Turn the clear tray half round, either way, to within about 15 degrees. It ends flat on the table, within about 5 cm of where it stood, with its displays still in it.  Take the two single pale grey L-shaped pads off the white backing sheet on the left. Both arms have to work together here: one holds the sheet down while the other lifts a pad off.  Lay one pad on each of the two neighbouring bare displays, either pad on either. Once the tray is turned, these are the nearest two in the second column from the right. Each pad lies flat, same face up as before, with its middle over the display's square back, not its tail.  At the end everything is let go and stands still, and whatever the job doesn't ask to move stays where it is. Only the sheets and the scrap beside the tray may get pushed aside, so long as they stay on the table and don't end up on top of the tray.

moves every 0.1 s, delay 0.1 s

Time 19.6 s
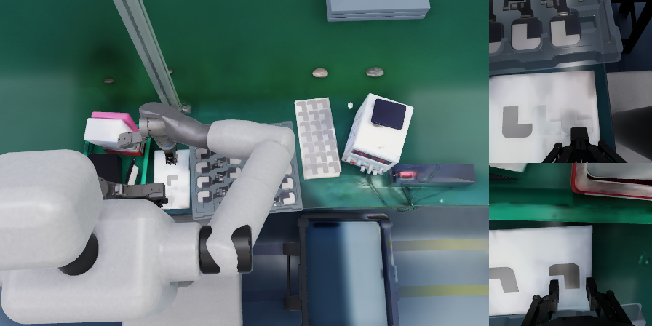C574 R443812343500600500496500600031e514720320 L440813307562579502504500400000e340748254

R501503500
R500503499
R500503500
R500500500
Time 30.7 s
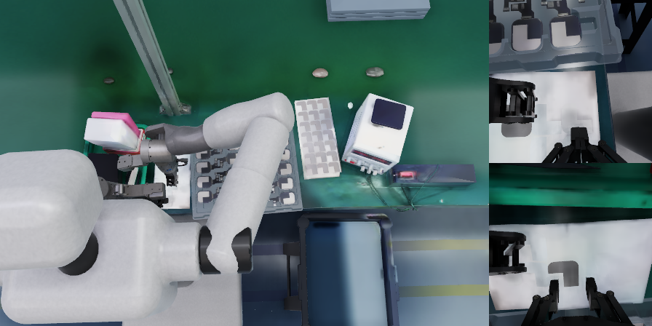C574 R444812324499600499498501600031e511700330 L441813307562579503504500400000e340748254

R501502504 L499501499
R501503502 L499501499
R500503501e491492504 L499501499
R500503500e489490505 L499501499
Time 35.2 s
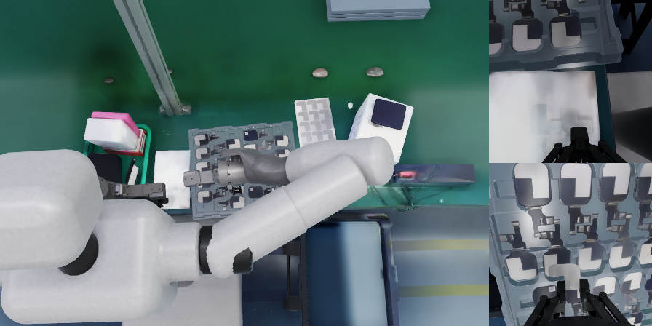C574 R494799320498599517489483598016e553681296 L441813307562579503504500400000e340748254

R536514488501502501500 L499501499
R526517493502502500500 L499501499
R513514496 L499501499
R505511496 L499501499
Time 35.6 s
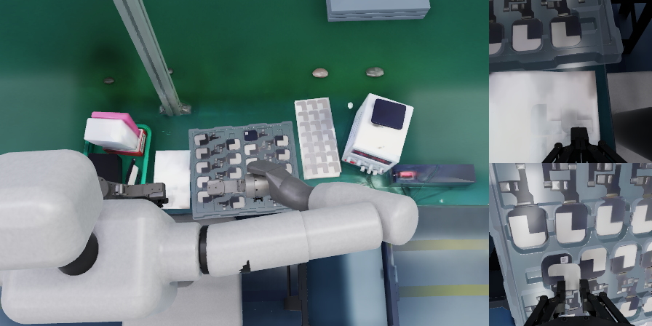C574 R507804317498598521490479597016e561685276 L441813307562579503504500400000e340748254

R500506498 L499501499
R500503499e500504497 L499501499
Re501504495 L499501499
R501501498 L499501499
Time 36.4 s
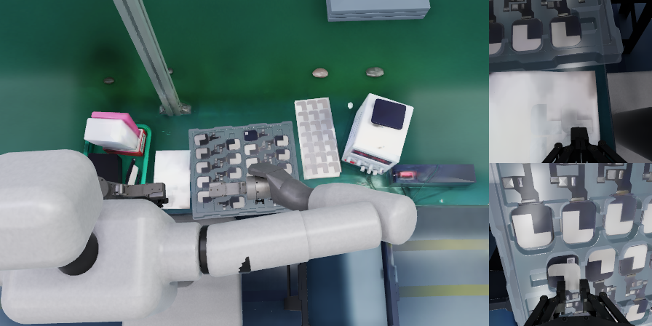C574 R508806316498598520490480597016e561686276 L441813307562579503504500400000e340748254

L499501499
L499501499
R501503500 L499501499
R501506500 L499501499
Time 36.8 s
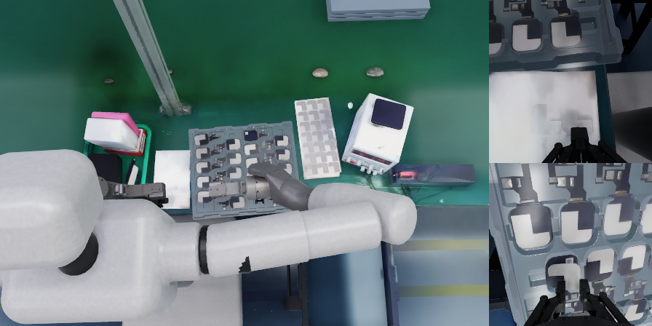C574 R508807316498598520490480597016e561686276 L441813307562579503504500400000e340748254

R500505499 L499501499
R500503499 L499501499
R499503499e501505495 L499501499
R499503500e501506495 L499501499
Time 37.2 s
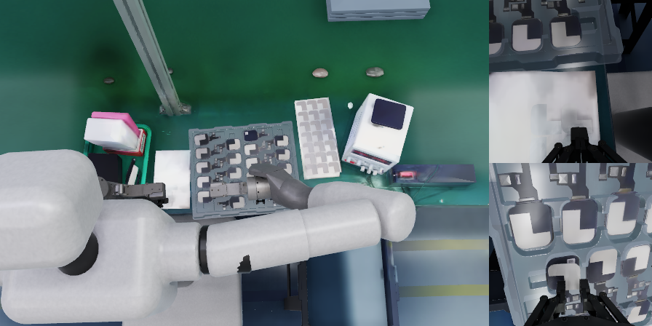C574 R508808316498598521490479597016e561687277 L441813307562579503504500400000e340748254

R500504497 L499501500
R501504498 L499501499
R500503499 L499501499
R499503500 L499501499
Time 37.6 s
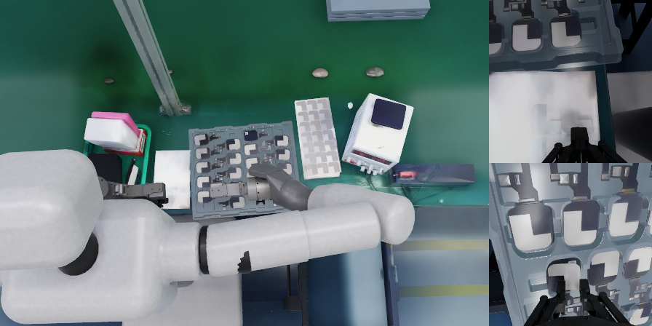C574 R509809316498598520490480597016e561688276 L441813307562579503504500400000e340748254

R499503500 L499501499
R500500500 L499501499
L499501499
R500499500 L499501499
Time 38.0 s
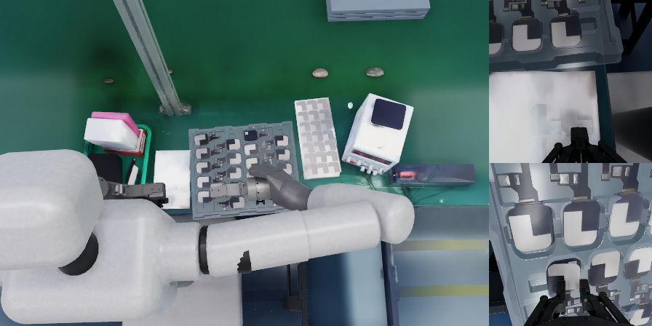C574 R509810316498598520490480597016e561688277 L441813307562579503504500400000e340748254

L499501500
L499501499
L499501499
R499499500500500500514 L498498499
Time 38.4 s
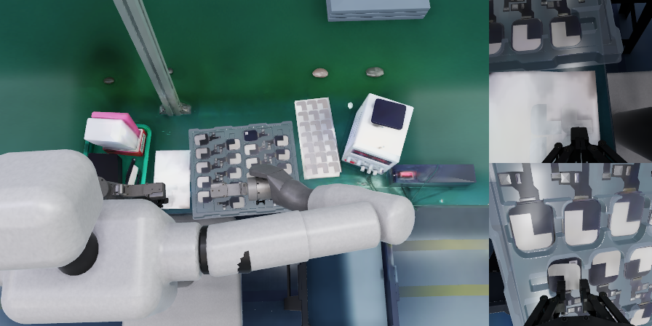C574 R509809316498598520490480597016e561688276 L441813307562579503504500400000e339748254

R499498500500500500505 L498496499
R500498500 L496488500
R500498501 L496480500
R499495500 L493472501501500499515
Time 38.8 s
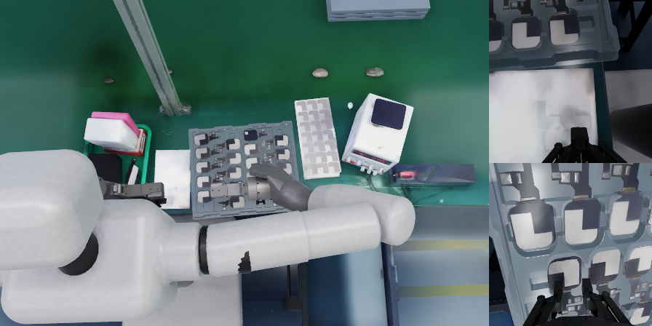C574 R509809316498598520490480597021e561688276 L439811307561579502504499400000e338747254

R499492500 L490467501501501499515
R500481500496500500512 L488467500501501499526
R500471501492501499512 L488468501501500499516
R499461507491501499520 L490474501500500500517
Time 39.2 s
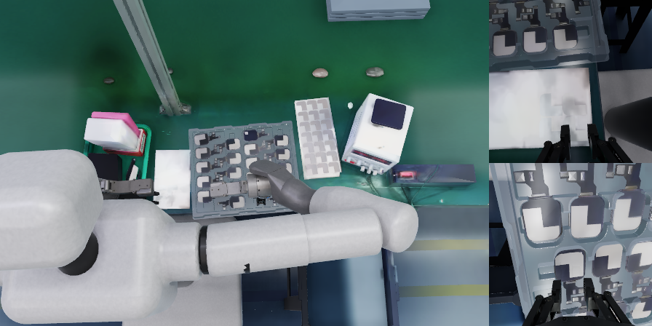C574 R509802314499599512490488599031e562686272 L434798307561579503504500400027e333743255

R499456506490500499514 L492479500500500500510
R499466508494500500513 L495485501501500499509
R499478508497500500506 L497490500
R499490504 L500494498
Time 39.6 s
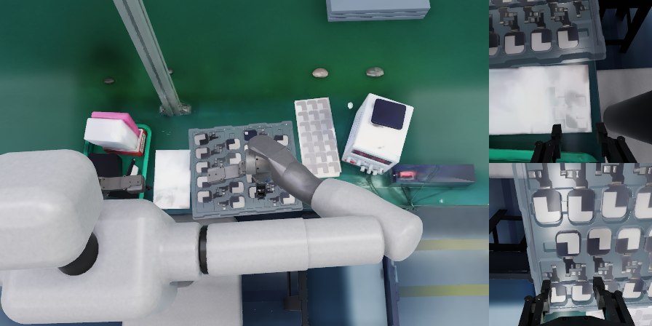C574 R509789314501600499491501600049e562685270 L431792307561579503504500400040e330741255

R499497503 L501496499
L501498499
L501498499
L501498499
L501498499
L501498499
hold
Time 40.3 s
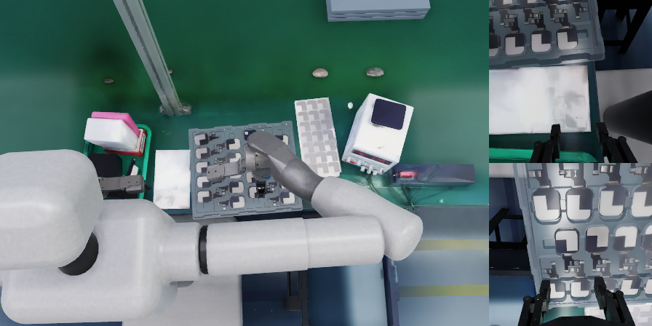C574 R509788315501600500490501600049e562685270 L431792307561579503504500400040e330740254

hold
hold
hold
hold
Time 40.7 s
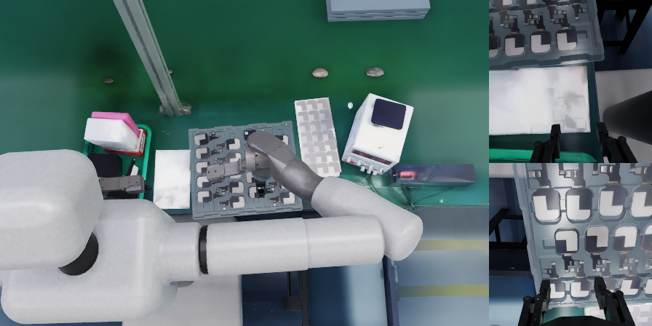C574 R509788315501600500491500600049e562685270 L431791307562579503504500400040e330740254

hold
hold
hold
hold
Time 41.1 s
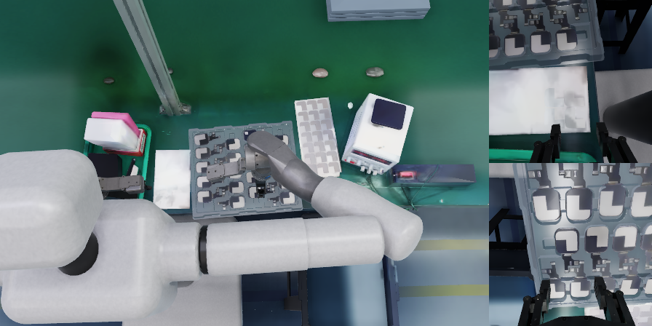C574 R509788315501600500491500600049e562685270 L432791307562579503504500400040e330740254

hold
hold
hold
hold
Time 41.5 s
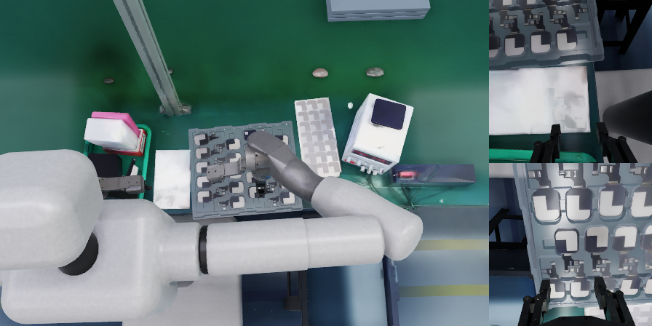C574 R509788315501600500491500600049e562685270 L432791307562579503504500400040e330740254

done
